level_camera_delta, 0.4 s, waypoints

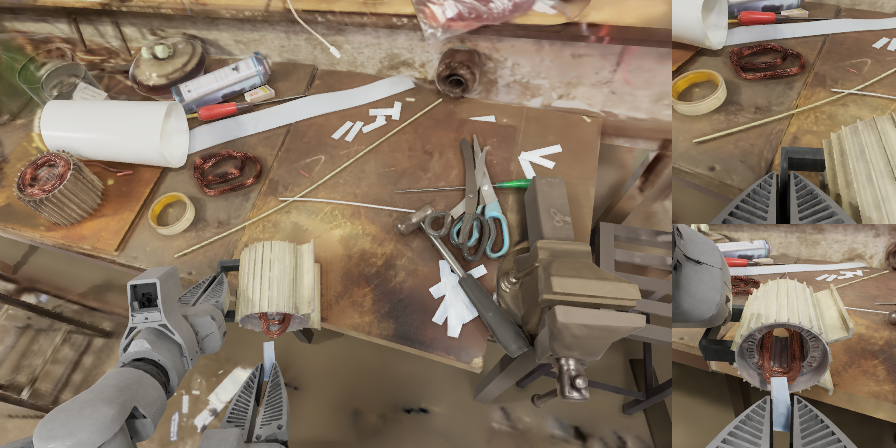R -185 608 111, -3 52 86, 100 0 4, 15. L -281 609 256, -4 68 73, 100 0 5, 7. Base. Camera 687, -12 86 49, 99 14 0

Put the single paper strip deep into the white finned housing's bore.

R495505530500501500485 L499501500500499500493 B500500500
